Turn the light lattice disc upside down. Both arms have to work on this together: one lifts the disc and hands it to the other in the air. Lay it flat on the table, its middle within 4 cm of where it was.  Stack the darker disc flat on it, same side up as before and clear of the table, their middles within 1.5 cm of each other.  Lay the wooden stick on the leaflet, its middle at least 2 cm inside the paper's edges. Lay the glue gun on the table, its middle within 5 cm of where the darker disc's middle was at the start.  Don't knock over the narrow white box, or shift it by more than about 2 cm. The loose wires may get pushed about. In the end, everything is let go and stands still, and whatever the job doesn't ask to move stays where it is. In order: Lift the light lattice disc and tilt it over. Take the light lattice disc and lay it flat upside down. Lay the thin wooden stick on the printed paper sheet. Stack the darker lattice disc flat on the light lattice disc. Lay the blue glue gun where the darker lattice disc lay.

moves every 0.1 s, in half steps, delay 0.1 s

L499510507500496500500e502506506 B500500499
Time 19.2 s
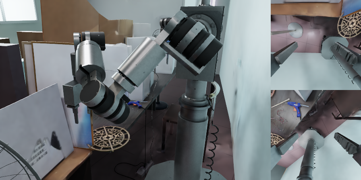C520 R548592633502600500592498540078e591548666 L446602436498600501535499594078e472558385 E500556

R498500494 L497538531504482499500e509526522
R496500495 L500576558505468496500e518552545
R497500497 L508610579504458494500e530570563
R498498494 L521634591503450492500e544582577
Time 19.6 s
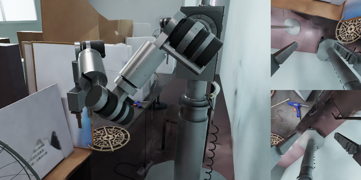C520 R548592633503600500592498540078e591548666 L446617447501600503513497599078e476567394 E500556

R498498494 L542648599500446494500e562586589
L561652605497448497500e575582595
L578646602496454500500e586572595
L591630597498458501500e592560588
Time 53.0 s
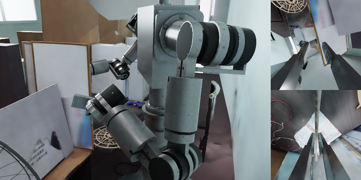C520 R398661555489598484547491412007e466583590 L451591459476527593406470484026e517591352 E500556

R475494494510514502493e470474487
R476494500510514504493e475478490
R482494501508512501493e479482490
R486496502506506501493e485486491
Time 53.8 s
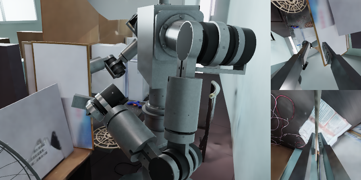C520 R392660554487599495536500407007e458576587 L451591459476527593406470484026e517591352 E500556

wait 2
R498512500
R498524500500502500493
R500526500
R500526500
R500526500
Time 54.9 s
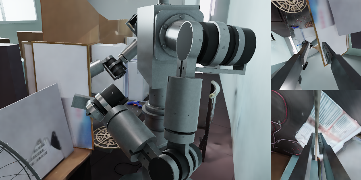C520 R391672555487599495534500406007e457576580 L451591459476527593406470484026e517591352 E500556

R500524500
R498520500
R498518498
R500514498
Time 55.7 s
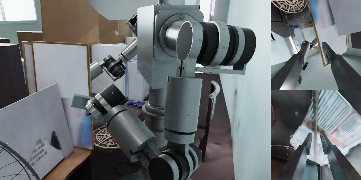C520 R391677553486599495534500406022e457575574 L451591459476527593406470484026e517591352 E500556

Re497496491
hold
hold
R500488500
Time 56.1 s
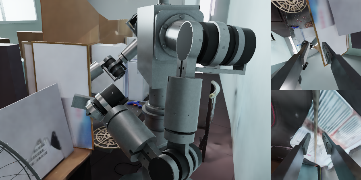C520 R391678554486599496534501406026e457575574 L451591459476527593406470484026e517591352 E500556

R500476500
R500472502
R500472500
R500474502
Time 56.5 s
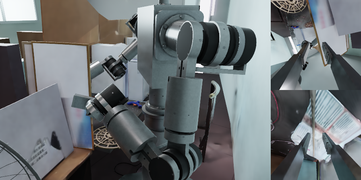C520 R391672552486599495535500406026e457576579 L451591459476527593406470484026e517591352 E500556

R500476502
R502476502
R502474502
R502474502
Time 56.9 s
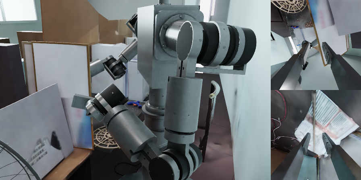C520 R391667553486599495535500406026e458576583 L451591459476527593406470484026e517591352 E500556

R500474502
R500474500
R502476500
R502488500
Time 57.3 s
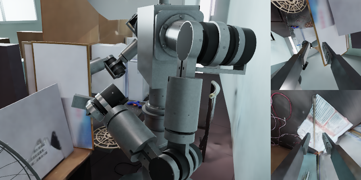C520 R391661553486599495535500406026e457576586 L451591459476527593406470484026e517591352 E500556

hold
hold
hold
R511510520499500496500e506504513
R539534570498504489500e527518545
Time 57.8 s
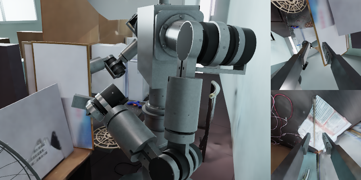C520 R391660553486599495535500406026e459577588 L451591459476527593406470484026e517591352 E500556

R575556633496508485500e558532585
R603560688497512483500e585534616
R620550730503514484500e603522630
R619522740506512489500e608502626
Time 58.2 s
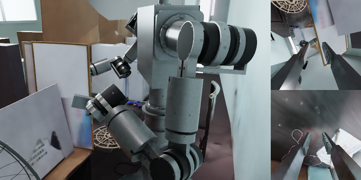C520 R408671585496600494529495404026e471581606 L451591458475527593406470484026e518591351 E500556

R611496724509510493500e602484613
R584478681511506498500e582476587
R554482609509502497500e548482549
R519490542e517492519
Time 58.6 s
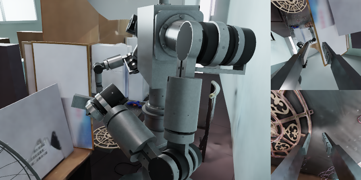C520 R431669631500600501522501403026e491579627 L450591459476527593406470484026e517591352 E500556

R503498505
hold
hold
hold
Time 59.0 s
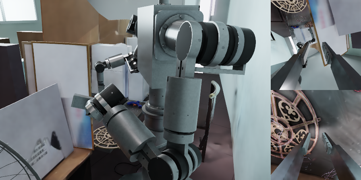C520 R431668631500600501523501403026e492579629 L450591459476527593406470484026e517591352 E500556

hold
R498512498
R495524495
R495526495
R495526495498498500500
R495524495
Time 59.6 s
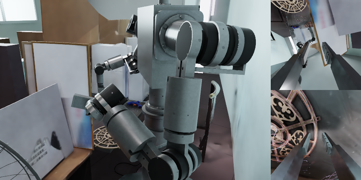C520 R430673630501600501523501403026e491580627 L450591459476527593406470484026e517591352 E500556

R495524495
R499526496
R500518498
R498510498
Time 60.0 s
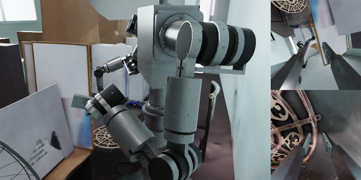C520 R430679630501600500523500403026e489581624 L450591459476527593406470484026e517591352 E500556

R498510498
R498506500500500500474
R498500500500500500474
R500500500500500500489
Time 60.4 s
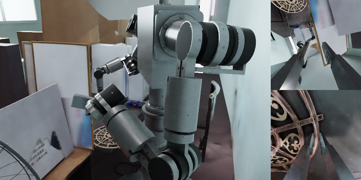C520 R430680630501600500523500403011e488581624 L450591459476527593406470484026e517591352 E500556

R500500500500500500489
R500500500500500500489
R503488496
R507478495
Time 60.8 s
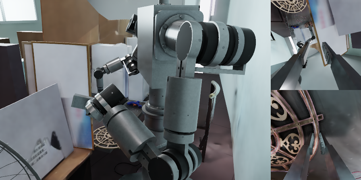C520 R429680629501600500524500403011e489581624 L450591459476527593406470484026e517591352 E500556

R509474495
R511474496
R509484497
R508486499
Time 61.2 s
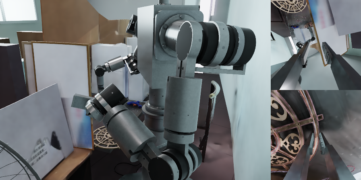C520 R431675627501600499524499403011e492581626 L450591459476527593406470484026e517591352 E500556

R509478497
R509474495
R511474496
R508484499
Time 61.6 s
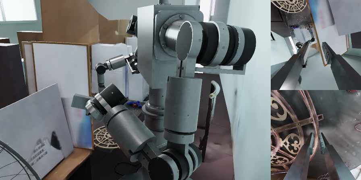C520 R433669626501600499524499403011e494580628 L450591459476527593406470484026e517591352 E500556

R502496500
hold
hold
hold
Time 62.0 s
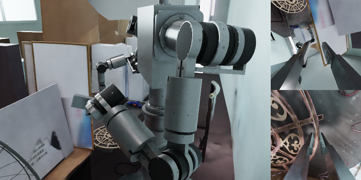C520 R433669626501600499524499403011e495579629 L450591459476527593406470484026e517591352 E500556

hold
hold
hold
hold
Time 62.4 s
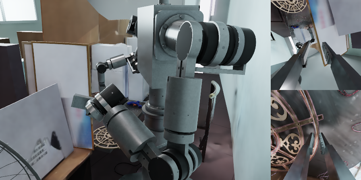C520 R433669626501600499524499403011e495579629 L450591459476527593406470484026e517591352 E500556

R501500496500496500490e500500500
R499500484504484501490e498500500
R497498467506468499490e494500497
R500498449508452499490e491500494
R505500434510442500490e489500492
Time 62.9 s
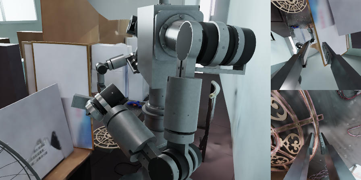C520 R433668619500600504545503411012e494579628 L450591459476527593406470484026e517591352 E500556

R512500417511432498490e486502489
R521502402511422498490e484502487
R534504392509416497490e486504486
R552504385507414495490e487504484
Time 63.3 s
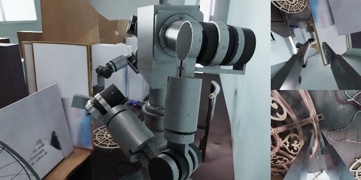C520 R437669603498599511582508444011e492580626 L450591459476527593406470484026e517591352 E500556

R569502382505412495490e487506482
R584502384501412494490e489506484
R597502393499416494490e490506484
R606498402497420493490e491508482
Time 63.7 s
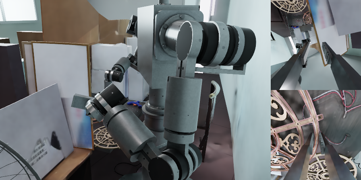C520 R455669575495599510599504516011e489581622 L450591459476527593406470484026e517591352 E500556

R612494415495426491490e493508483
R609490431493436491490e494508485
R598490448493446491490e496506487
R584490461495456493490e498506489
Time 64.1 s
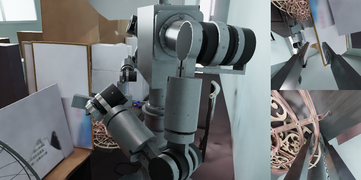C520 R476668560497600504582500557011e488582619 L450591459476527593406470484026e517591352 E500556

R561490474495468495490e499504492
R535494486496482497490e499502496
R511498496e498500498
hold
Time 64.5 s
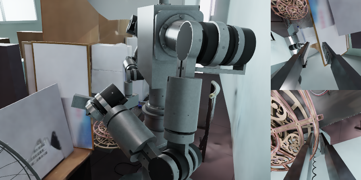C520 R487666555500600501568499573012e487583618 L450591459476527593406470484026e517591352 E500556

hold
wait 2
R496510497
R491520492
R489524492
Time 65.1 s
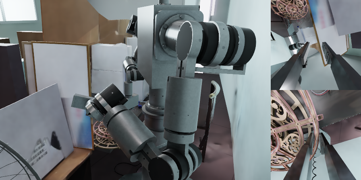C520 R486668554500600501568500573012e487583617 L450591459476527593406470484026e517591352 E500556

R491524490500498498490
R491524490
R489524492e506510487
R491520492e510508489
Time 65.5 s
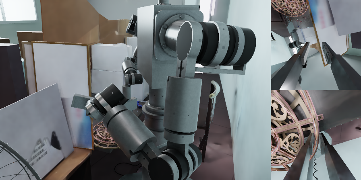C520 R484673553500600501568499574012e486584615 L450591459476527593406470484026e517591352 E500556

R497512493
R499508496
R498510498
R498510498
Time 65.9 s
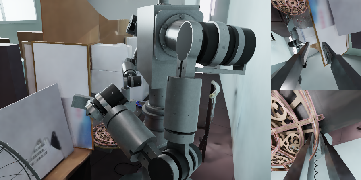C520 R482676552500600501568499573012e486585613 L450591459476527593406470484026e517591352 E500556

R498504498500500500514
R500500500500500500514
R500500500500500500505
hold
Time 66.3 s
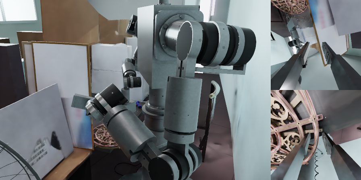C520 R482677551500600501568499573025e486586613 L450591459476527593406470484026e517591352 E500556

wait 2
R502488500
R500476500
R500476500
R500476500500500500520
